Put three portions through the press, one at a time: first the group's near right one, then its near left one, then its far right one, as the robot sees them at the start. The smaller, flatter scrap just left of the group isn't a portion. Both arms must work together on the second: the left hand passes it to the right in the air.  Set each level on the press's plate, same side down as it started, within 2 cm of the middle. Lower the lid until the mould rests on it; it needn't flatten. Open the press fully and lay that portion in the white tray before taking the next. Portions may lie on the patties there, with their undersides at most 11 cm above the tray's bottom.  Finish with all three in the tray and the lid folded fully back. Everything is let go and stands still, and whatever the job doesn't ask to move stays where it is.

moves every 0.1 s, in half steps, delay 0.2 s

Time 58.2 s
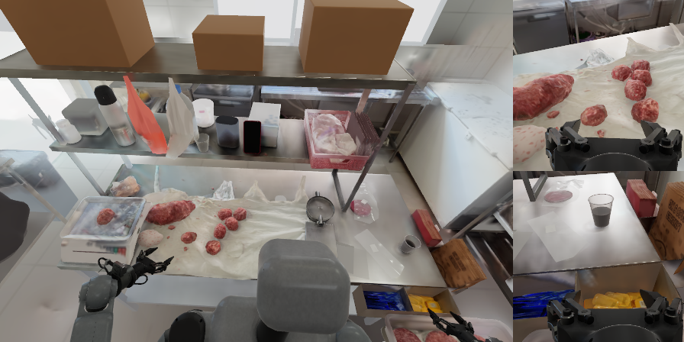C545 R691766319505559581600502492088e608728211 L406741363535554576591501458089e397711223

R447434575512484499500
R447434577514484499500
R445432580516482498500
R445432580516482498500e528490515
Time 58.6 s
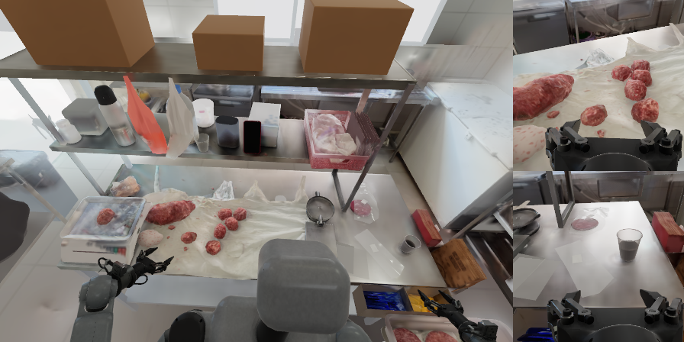C545 R680752334495550587600502504088e611727213 L406741363535554576591501458089e397711223

R443432580516482498500e530484515
R441440578514484499500
R441440580514484499500
R442438582516482500500
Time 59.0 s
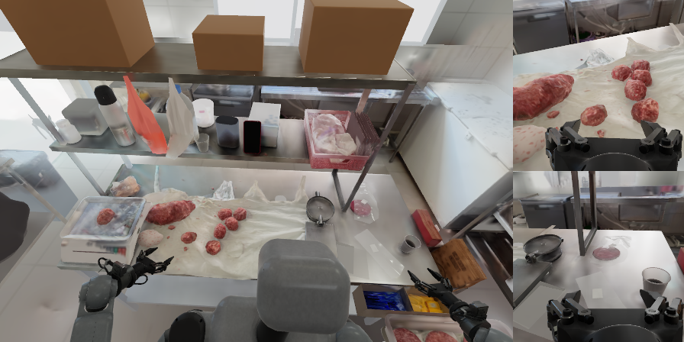C545 R669739350485540591599501515088e616727217 L406741363535554576591501458089e397711223

R465462550510488499500e526488518
R488486519e512482501
R500504500
hold
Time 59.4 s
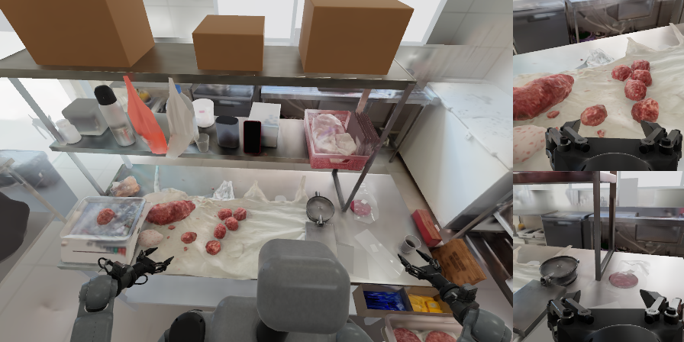C545 R662731360478533592597499523088e621727221 L406741363535554576591501458089e397711223

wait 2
L506502503500502500500e496500504
L522504516500508498500e484504518
L545508532500516496500e466508539
L567512544499522494500e453508559
